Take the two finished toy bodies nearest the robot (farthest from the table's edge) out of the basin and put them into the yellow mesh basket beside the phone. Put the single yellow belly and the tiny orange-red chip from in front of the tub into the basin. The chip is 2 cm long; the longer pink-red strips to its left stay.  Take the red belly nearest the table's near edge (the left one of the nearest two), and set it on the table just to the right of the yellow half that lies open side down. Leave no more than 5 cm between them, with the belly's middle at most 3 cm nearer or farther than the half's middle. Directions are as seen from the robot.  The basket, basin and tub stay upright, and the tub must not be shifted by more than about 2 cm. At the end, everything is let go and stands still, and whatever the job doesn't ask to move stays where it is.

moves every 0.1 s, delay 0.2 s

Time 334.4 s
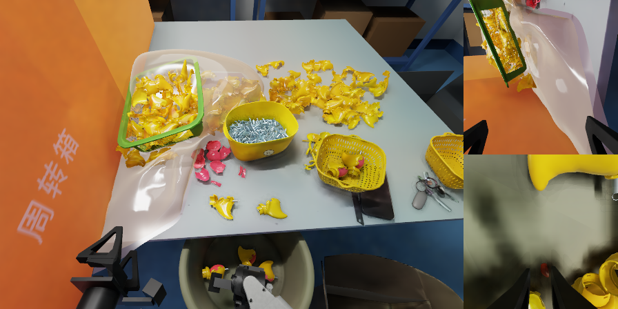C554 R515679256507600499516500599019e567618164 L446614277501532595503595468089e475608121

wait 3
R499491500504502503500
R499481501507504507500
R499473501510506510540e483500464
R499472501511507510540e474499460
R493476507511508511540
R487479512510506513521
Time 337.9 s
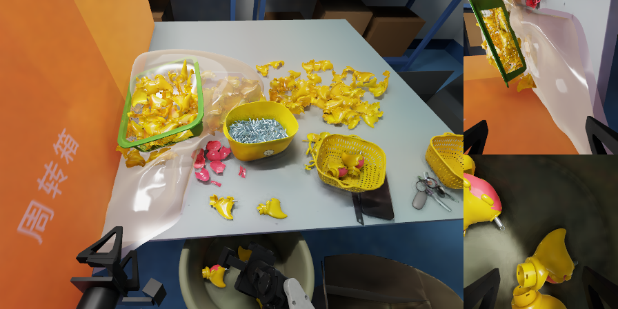C554 R512670274477591535541477588073e552617150 L446614277501532595503595468089e475608121

R502510505
R504511505
R502511505
R501511504
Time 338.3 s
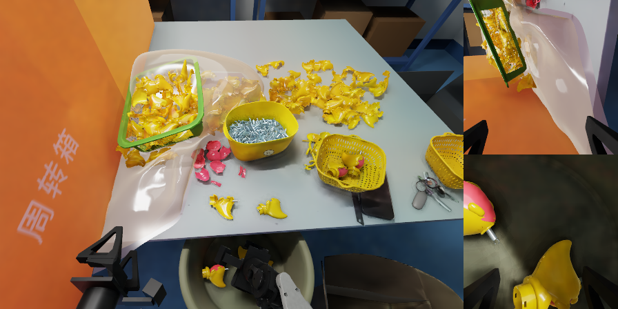C554 R510675276477591535541477588073e553618153 L446614277501532595503595468089e475608121

R500506504e508501506
R500501503500500500495e509501505
R504501502500500499495
R506501501500501499490
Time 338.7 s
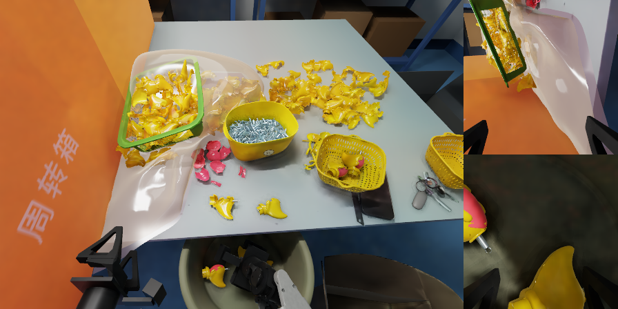C554 R509678277476591535541477588072e553618155 L446614277501532595503595468089e475608121

R505501501500501499490
R504501501500501499490
R503501500500500500490
R502501500500500500490
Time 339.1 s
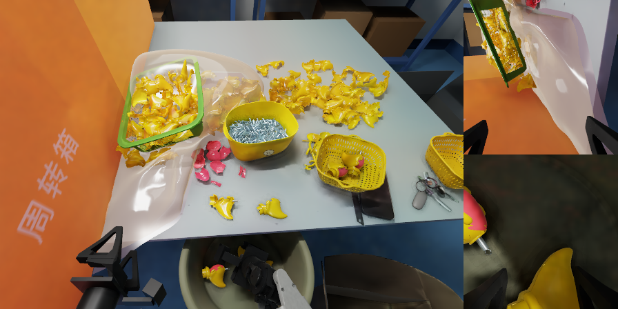C554 R509678278476591535541477588058e554618155 L446614277501532595503595468089e475608121

R502501500500500500490
R502502499499500500490
R501502499499500500490
R502502499499500500490
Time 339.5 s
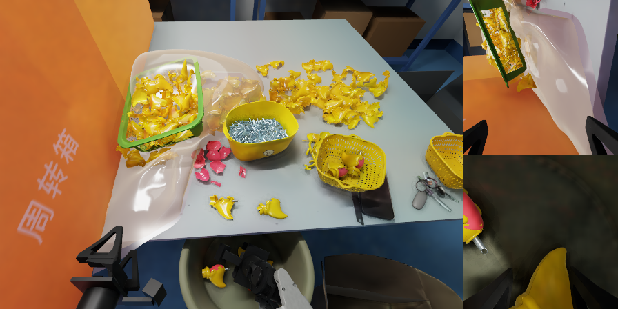C554 R509677278476590536541476588049e554618155 L446614277501532595503595468089e475608121

R500500499500500500490
R498498500500500500495
R498498500500500500490
R498499500500500500490
